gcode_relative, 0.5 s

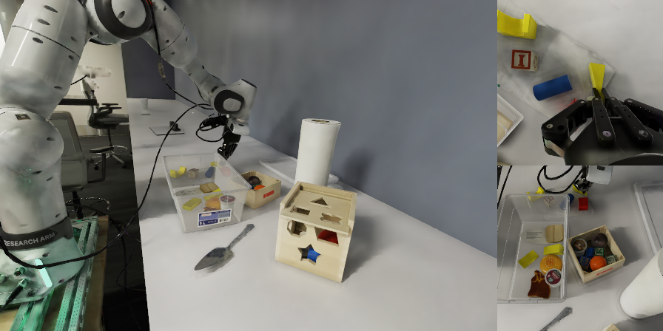R 549 292 38, -18 24 -95, 77 64 1, 8. Camera 205 -629 374, 43 84 -33, 90 -44 5

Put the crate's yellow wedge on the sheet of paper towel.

G91 G1 X-0.7 Y0.7 Z0.8 A0.0 B0.0 C0.1 S0.2
